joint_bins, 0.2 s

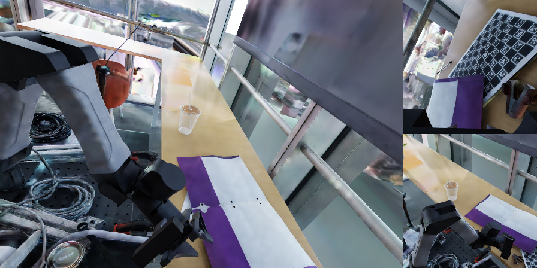R joints -21 112 49 37 14 62, 467 -179 60, 73 -54 -42, -61 -26 -75, 44. Camera 298 -393 509, 29 80 -53, 95 -16 28

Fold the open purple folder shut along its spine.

128 134 129 132 131 134 156
